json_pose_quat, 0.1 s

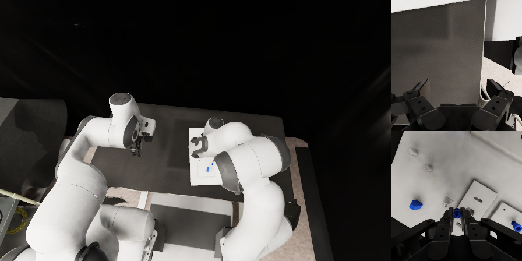R 494 -56 62, 14 7 -99, -77 -62 -15, 12. L 327 250 316, -2 -1 -100, -100 0 2, 85. Camera -81 -23 1156, 53 4 -85, 10 -100 2
{"right": {"position": [0.494, -0.056, 0.062], "rotation": [0.062, -0.899, 0.432, -0.050], "gripper": 0.012}, "left": {"position": [0.327, 0.250, 0.316], "rotation": [0.009, 0.709, -0.705, -0.003], "gripper": 0.085}}

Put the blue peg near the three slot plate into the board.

{"right": {"position": [0.507, -0.051, 0.054], "rotation": [0.065, -0.896, 0.436, -0.058], "gripper": 0.000}}
